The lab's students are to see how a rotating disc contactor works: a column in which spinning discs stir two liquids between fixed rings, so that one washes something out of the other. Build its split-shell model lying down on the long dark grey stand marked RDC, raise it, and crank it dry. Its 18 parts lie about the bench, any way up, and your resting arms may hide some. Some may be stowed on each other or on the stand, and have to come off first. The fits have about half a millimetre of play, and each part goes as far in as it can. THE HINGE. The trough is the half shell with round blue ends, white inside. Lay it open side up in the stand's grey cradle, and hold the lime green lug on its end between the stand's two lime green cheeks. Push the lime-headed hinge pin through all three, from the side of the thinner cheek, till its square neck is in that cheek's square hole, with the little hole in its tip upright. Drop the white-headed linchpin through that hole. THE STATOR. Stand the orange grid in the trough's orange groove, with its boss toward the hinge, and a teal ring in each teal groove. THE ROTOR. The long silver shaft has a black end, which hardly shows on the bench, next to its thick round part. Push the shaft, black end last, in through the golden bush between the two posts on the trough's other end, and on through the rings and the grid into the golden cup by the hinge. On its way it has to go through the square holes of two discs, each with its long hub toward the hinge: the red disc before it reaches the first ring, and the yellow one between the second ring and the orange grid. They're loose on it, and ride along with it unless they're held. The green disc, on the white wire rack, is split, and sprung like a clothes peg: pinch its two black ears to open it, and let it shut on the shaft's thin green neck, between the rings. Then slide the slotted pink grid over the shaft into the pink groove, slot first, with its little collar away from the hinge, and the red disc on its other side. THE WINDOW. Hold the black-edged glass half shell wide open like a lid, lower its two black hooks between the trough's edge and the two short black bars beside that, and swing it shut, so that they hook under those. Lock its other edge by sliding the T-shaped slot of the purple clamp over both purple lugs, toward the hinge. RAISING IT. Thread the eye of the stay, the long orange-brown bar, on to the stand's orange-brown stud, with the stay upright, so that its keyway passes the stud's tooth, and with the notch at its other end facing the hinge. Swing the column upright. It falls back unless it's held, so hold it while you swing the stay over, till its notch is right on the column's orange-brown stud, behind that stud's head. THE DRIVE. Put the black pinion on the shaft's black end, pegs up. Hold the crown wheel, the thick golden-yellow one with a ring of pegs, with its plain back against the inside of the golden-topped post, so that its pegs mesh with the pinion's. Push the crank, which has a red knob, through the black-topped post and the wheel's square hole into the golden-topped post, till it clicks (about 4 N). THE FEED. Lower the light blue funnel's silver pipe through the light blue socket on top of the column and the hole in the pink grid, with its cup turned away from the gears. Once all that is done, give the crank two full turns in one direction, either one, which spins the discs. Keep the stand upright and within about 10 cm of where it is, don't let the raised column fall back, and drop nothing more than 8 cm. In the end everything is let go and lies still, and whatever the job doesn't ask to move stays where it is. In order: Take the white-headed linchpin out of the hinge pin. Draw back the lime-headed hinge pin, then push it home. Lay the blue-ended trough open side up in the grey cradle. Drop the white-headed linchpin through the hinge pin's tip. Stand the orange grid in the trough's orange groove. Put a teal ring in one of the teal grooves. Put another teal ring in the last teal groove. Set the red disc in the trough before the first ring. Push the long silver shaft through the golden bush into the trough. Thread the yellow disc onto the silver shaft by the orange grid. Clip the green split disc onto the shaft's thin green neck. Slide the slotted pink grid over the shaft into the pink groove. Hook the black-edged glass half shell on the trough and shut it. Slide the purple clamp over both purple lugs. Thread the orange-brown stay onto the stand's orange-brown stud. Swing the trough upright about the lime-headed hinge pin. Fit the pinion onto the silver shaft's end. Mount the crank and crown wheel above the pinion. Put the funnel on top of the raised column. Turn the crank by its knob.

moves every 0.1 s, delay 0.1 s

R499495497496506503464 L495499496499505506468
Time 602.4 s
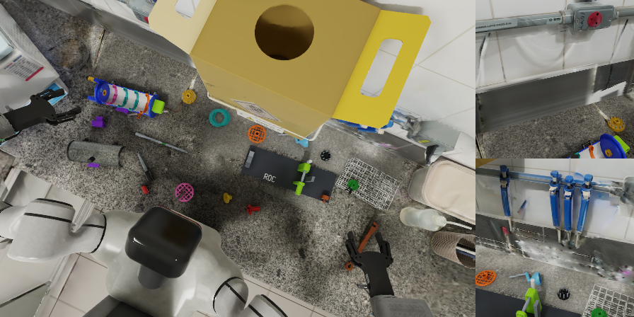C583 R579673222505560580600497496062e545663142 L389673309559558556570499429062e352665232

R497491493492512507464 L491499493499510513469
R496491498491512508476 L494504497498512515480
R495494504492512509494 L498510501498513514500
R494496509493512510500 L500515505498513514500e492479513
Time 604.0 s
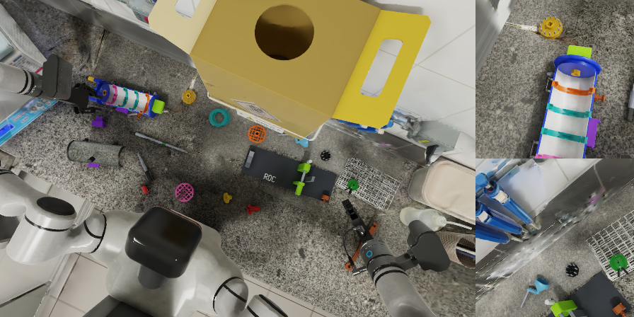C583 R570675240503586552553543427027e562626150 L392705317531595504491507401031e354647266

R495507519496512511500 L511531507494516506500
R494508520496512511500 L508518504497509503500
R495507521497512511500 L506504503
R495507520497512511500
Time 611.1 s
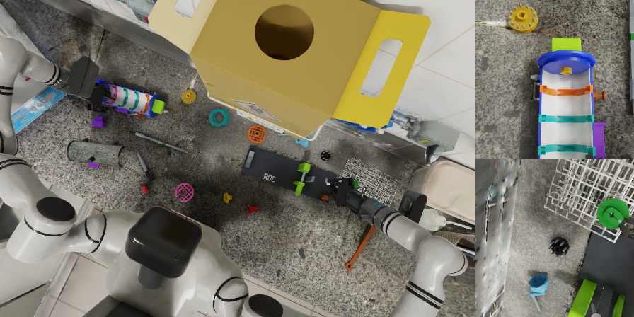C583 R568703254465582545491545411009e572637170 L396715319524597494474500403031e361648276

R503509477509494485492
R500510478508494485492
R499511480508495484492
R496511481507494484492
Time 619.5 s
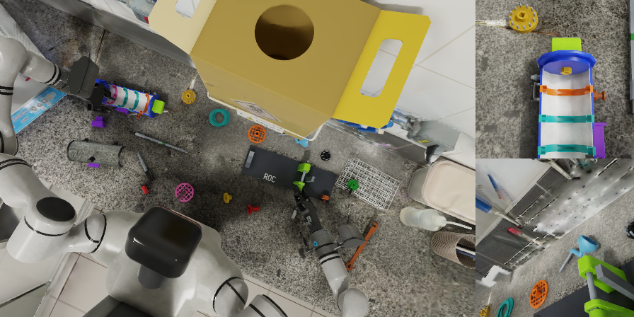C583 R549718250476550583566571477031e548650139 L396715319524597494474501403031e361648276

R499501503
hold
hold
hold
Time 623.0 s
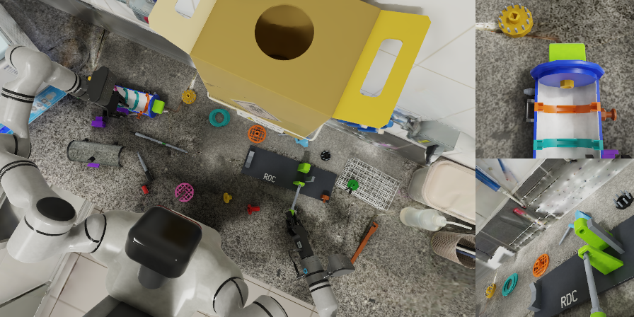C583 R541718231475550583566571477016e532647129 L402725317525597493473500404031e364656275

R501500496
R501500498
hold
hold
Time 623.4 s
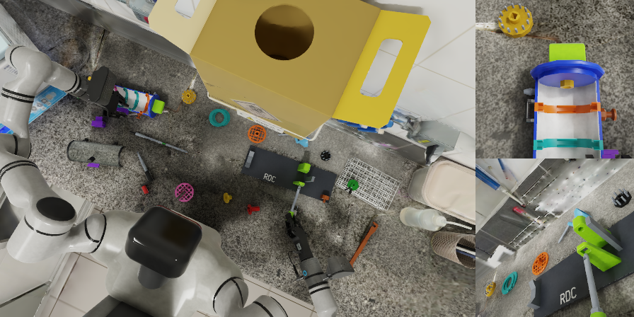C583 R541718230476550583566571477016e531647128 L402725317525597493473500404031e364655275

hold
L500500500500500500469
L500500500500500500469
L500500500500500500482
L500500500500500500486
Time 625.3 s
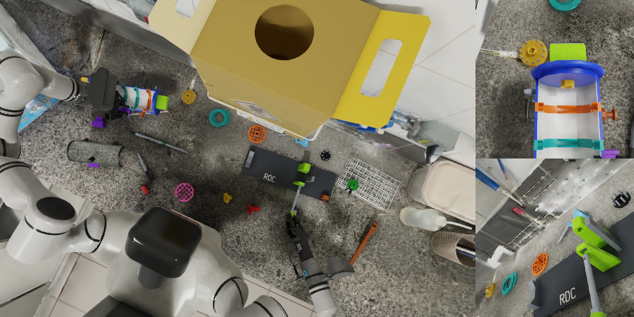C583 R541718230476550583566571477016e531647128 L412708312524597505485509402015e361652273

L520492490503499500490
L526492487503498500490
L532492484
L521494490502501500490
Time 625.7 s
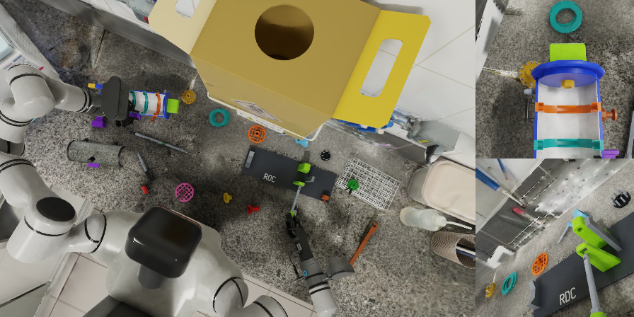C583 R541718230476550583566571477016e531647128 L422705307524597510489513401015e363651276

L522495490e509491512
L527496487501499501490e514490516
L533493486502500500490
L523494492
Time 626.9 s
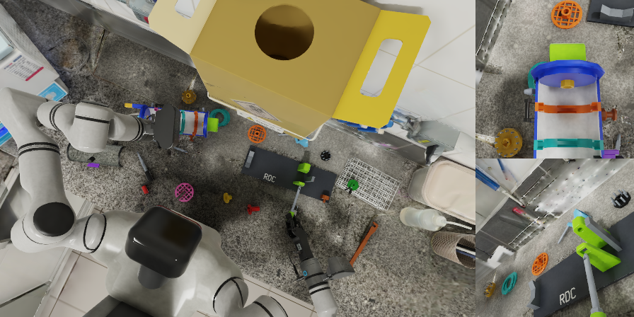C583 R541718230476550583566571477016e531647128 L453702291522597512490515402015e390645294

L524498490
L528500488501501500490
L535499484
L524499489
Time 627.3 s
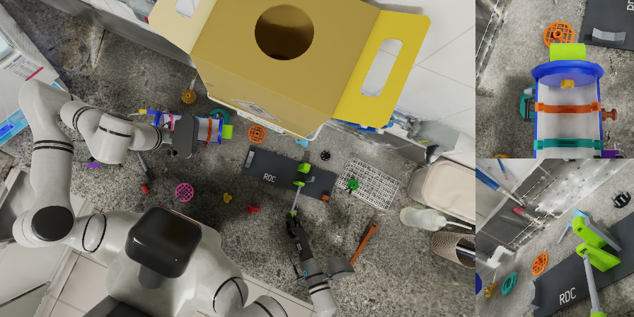C583 R541718230476550583566571477016e531647128 L464702286522597513489515402015e403643297

L524499489500502499490
L528501488499502500490e528494499
L535501484e534494497
L524499489
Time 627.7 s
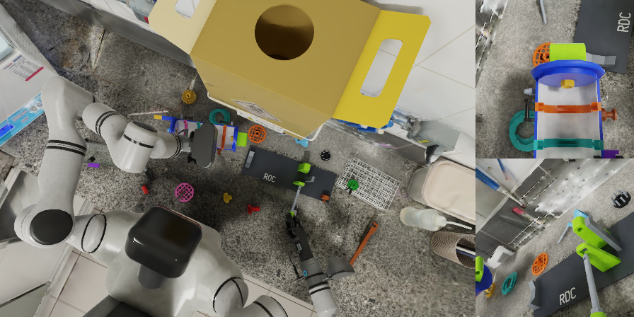C583 R541718230476550583566571477016e531647128 L475703281522597511487515402015e415642297

L523500488499502499490
L528502488499502500490
L535502484499503499490
L524501488
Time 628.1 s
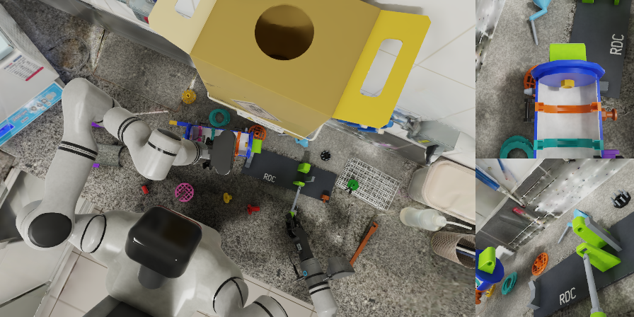C583 R541718230476550583566571477016e531647128 L486703276523597510485513402015e426641294

L523502488499503499490
L528504488498503500490
L534504484497503499490
L523503489
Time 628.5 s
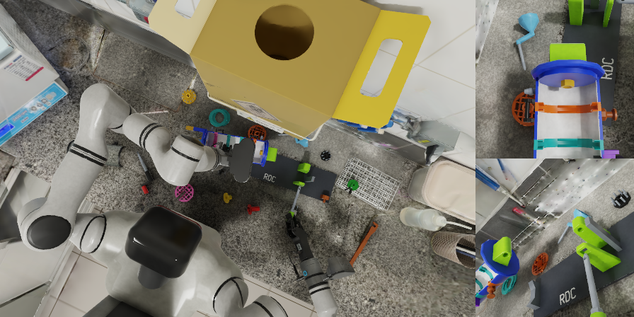C583 R541718230476550583566571477016e531647128 L497705271524597507482511402015e435641291

L523504489498503500490
L528507488497504500490
L532507484497505499490
L521505488498504500490
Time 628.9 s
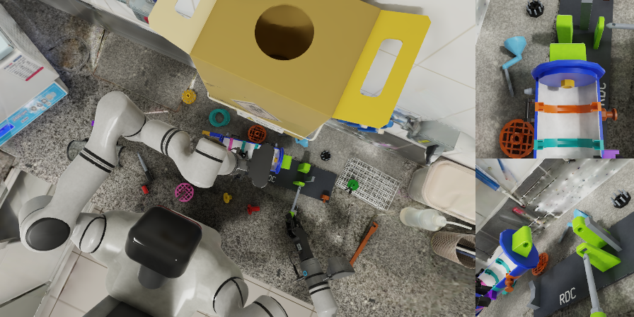C583 R541718230476550583566571477016e531647128 L507707267524597502477508403015e442641287

L517506491498503500490
L516508493497503499490
L515508493497504499490
L512506495497503500490
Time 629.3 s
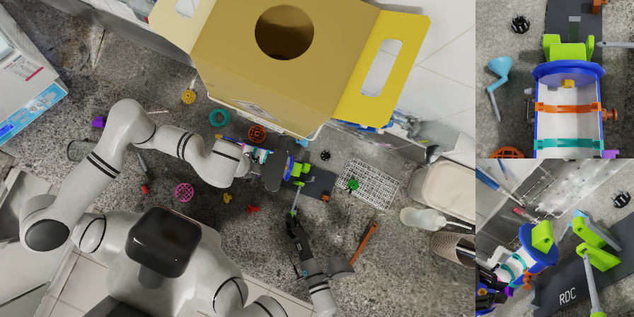C583 R541718230476550583566571477016e531647128 L514710263524597497472504404015e447642283

L510505495498502500490
L509503495498502499490
L507502496
L506502497499501500490
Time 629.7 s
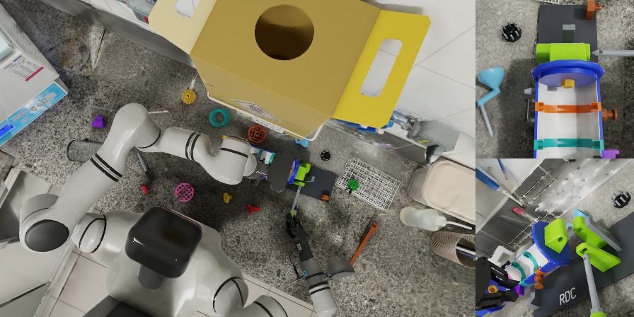C583 R541718230476550583566571477016e531647128 L518713262524597494469502405015e449643281

L506501497
L506501497498501499490
L505501497
L504501498
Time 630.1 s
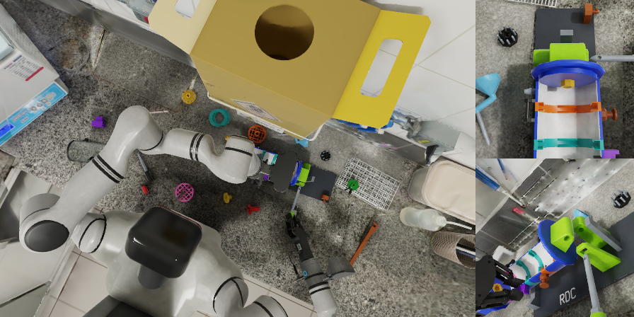C583 R541718230476550583566571477016e531647128 L520714261524597492467500405015e450643280

L503500498
L502499499
hold
hold
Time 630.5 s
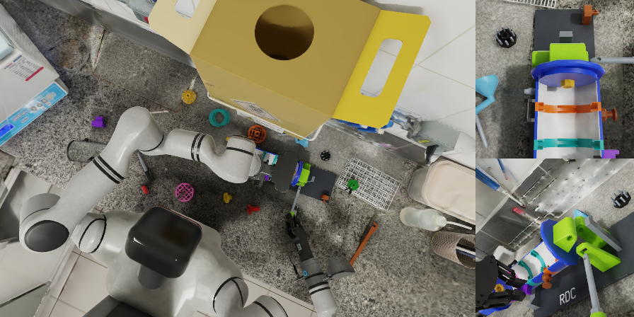C583 R541718230476550583566571477016e531647128 L521714260524597492467500405015e451644280

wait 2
R501500501 L501501501
R501500502499499500490 L501503501500501500490
R501500502 L500505501
L499506500
L499507500
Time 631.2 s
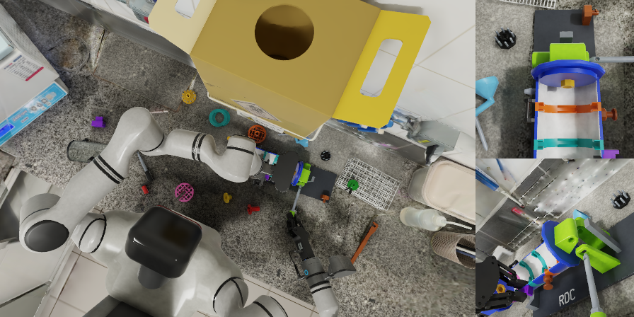C583 R542718230475550583566571477016e532647129 L521715261524597491467500406015e451644279

L500508500
L500508500
L500507500e500498501
L499506500e500496501
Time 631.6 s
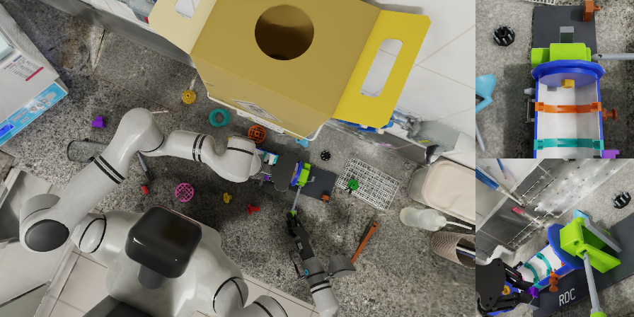C583 R542718230475550583567571477016e532647129 L521718261524597491466500406015e450646279

L500504500
L500504500
L500505500
L500505500
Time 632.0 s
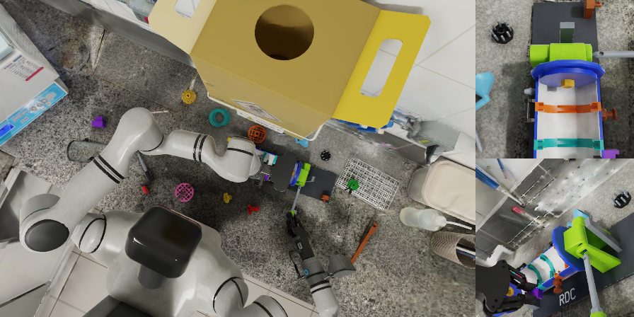C583 R542718230475550583567571477016e532647129 L521720261524597491467500406015e450645280

L499503500
hold
hold
hold
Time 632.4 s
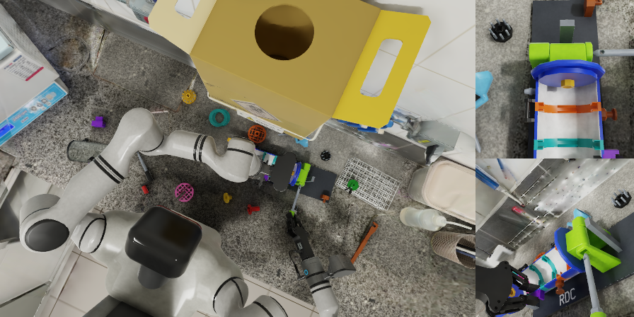C583 R541718230475550583567571477016e533647129 L521721261524597491467500406015e450646280

R500500502
R501500504 L500501500
R502500505
R502500505
R502500506
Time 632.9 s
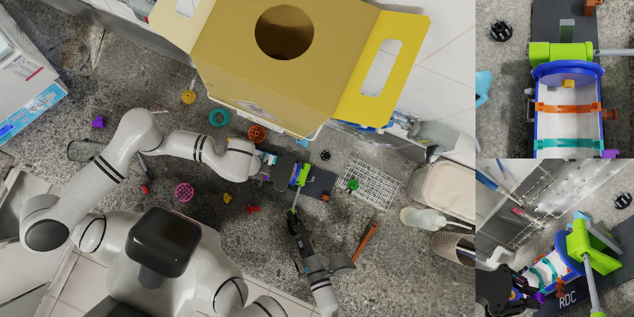C583 R542718232475550583566571477016e534647129 L521721261524597491467500406015e450646280

R502500506
R502500507 Le501493501
R502500507 Le501493501
R503499508
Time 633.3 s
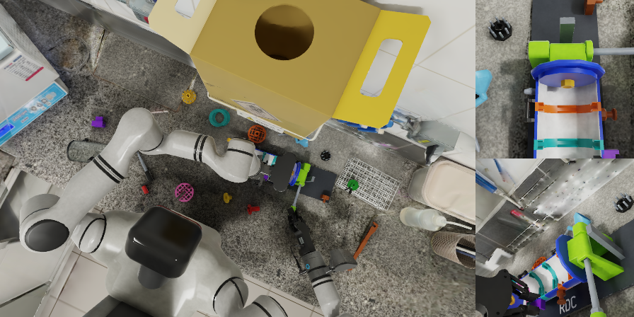C583 R543719235475550583566571477016e536648130 L521721261524597491467500406015e450645280

R503500508
R502500508
R502500506
R501500505
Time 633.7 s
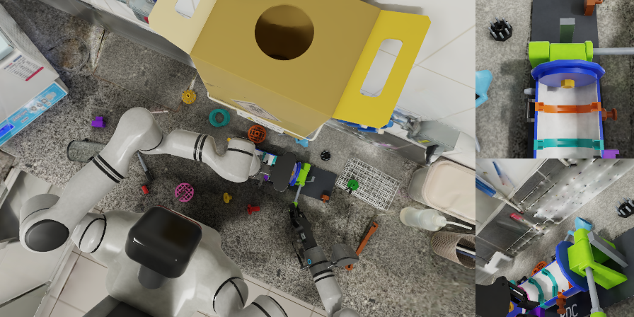C583 R544718238475550583566571477016e538649132 L521721261524597491467500406015e450645280

R501500505
R501500505
R501500505
R501500504 Le501494500
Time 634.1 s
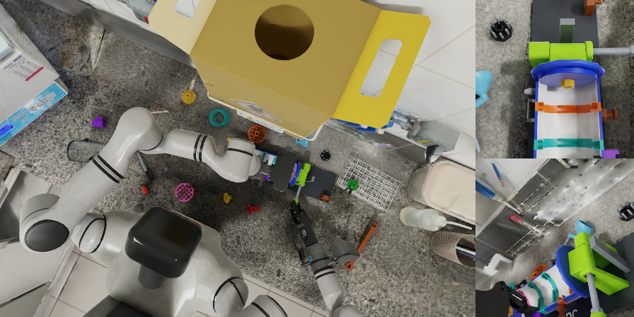C583 R545718240475550583567571477016e540649133 L521721261524597491467500406015e450644280

Le501494500
hold
hold
hold
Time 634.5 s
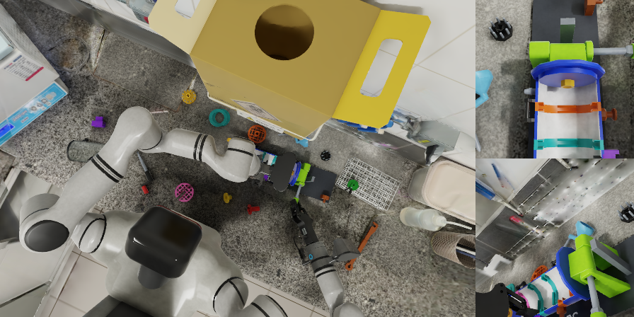C583 R545718241475550583567571477016e541649133 L521721261524597491467500406015e450643280

R501500503 L500500500500500500514
R502500507 L500500500500500500510
R503500509 L499500500500500501508
R504500510 L497501501
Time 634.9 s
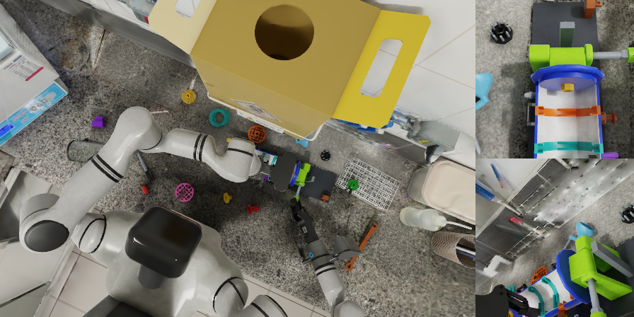C583 R545718242475550583566571477016e542650134 L521721261525597491467500406024e450643280

R504500510 L496495501
R504500510 L495488501
R503500508 L496482502
R502500506 L496482503
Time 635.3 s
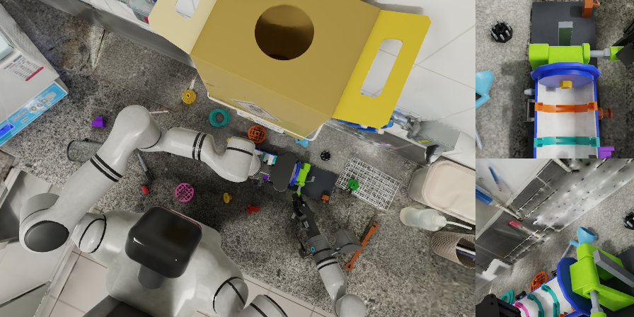C583 R547719246475551583566571477016e545651136 L520718261524597491466500406024e450641281

R502500505 L496485503
R502500504 L496488502
R501500503 L497491501
R502500504 L499496501
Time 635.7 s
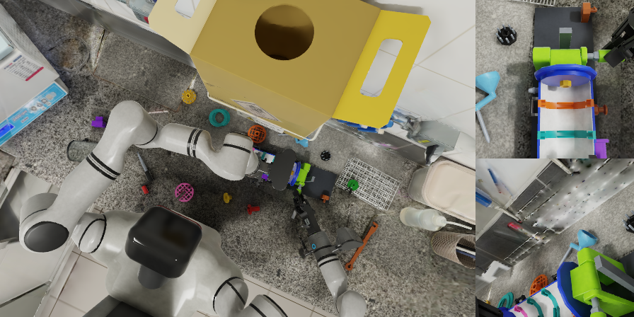C583 R547719248475550583567571477016e546651137 L519712261524597491467500406024e449638282

R502500505
R502500504
R502500504
R502500505
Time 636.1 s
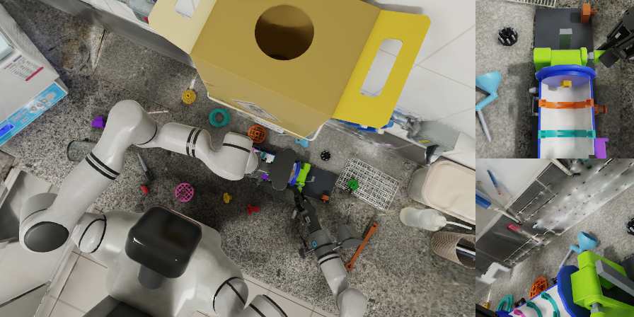C583 R548719249475550583566571477016e547651138 L518712262524597491467500406024e449637282

R501500504
R501500504
R502500504
R501500504
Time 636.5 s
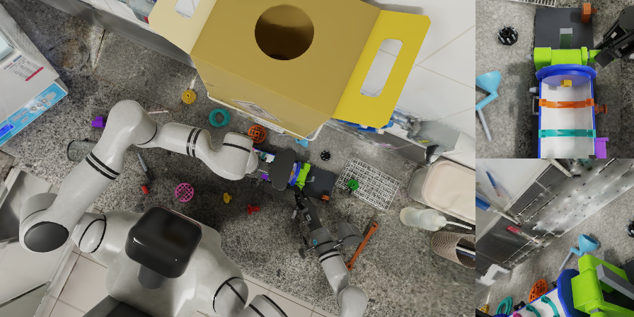C583 R548719251475551583567571477016e548652139 L518712262523597491467500406024e449637282

R501500502
hold
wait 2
R500500501499500500514
R500500501499500500511
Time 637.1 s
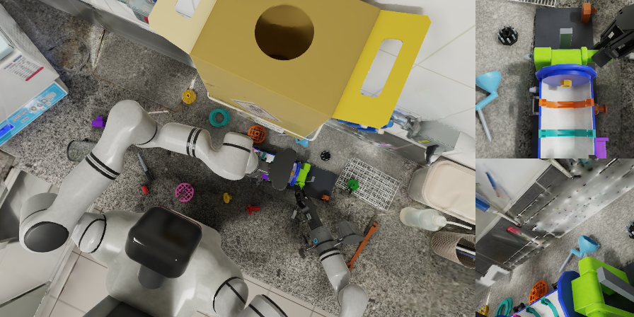C583 R549719251475551582566571476016e549652140 L518712262523597491467500406024e449637282

R500500500500500500509
hold
hold
hold
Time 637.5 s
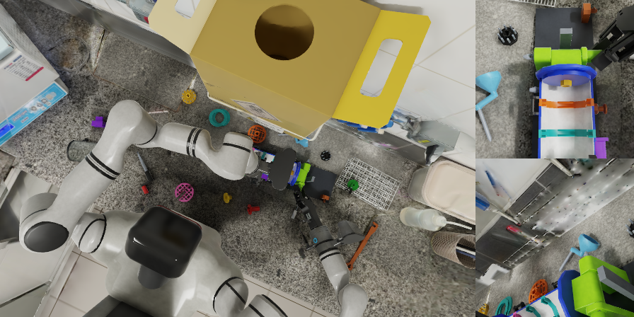C583 R548719251475551582566571477026e549651140 L518712262523597491467500406024e449637282

hold
hold
R503495493
R505491486
R506487477500500498500
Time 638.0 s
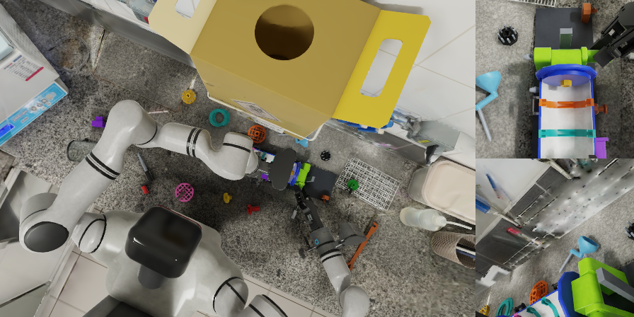C583 R549717250475551583566571476026e548650139 L518712262523597491467500406024e449637282

R507484471500501497500
R503491480
R496499482500502492500
R492499480502503485500
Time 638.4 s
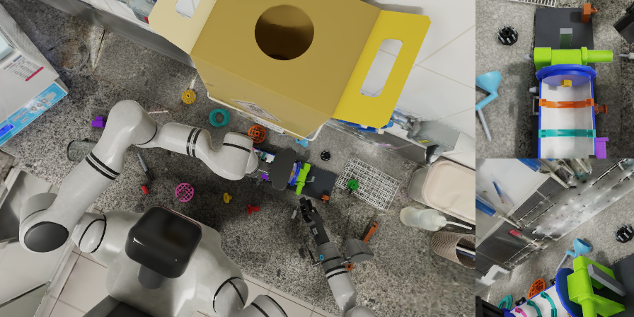C583 R551712241479552583570567476026e541645133 L518712262523597491467500406024e449637282

R490506474501506484500
R489510475501506483500
R486512474500506483500
R486513473500506484500
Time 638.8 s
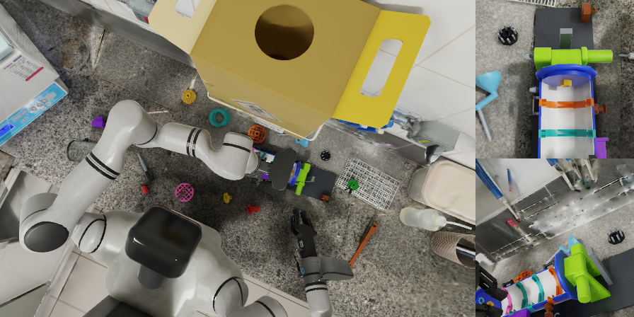C583 R547715232497553585584548474026e520644126 L518712262523597491467500406024e449637282

R487514471500506484500
R488513472499506485500e423510516
R493509482499506492500
R496507485499505493500
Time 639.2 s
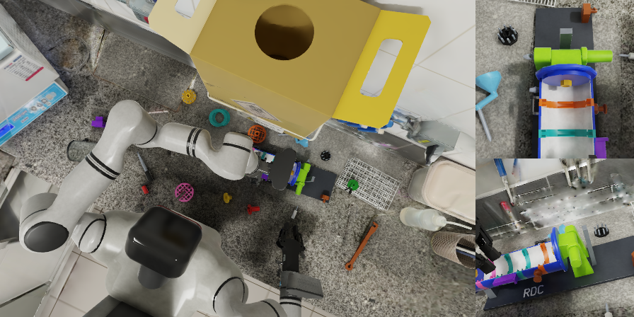C583 R542720221514553584591527468026e492647128 L518712262523597491467500406024e449637282

R495508485499503491500
R495509485499503493500
R496506489500503494500
R498503494500502496500
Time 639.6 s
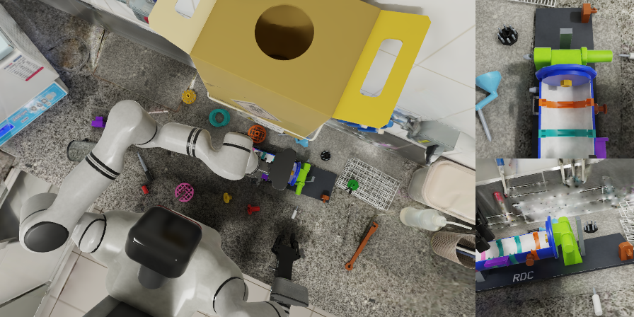C583 R540723215524552582592515464026e479648134 L518712262523597491467500406024e449637282

R500505497500502496500
R500507499499502495500
R499507499499502496500
R500505499499502496500
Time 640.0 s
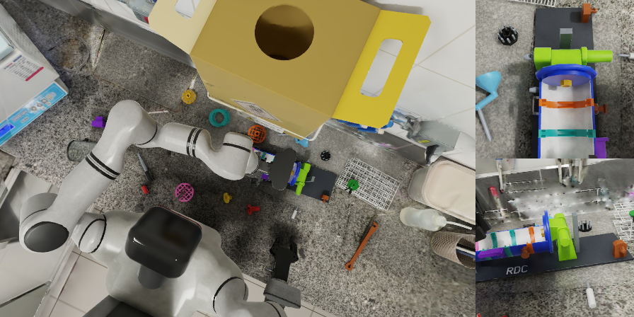C583 R541725213530551581592508461026e474650138 L518712262523597491467500406024e449637282

R500505499500501496500
R500505499500501496500e497501503
R501505499500502497500e498499501
R499504499499501498500
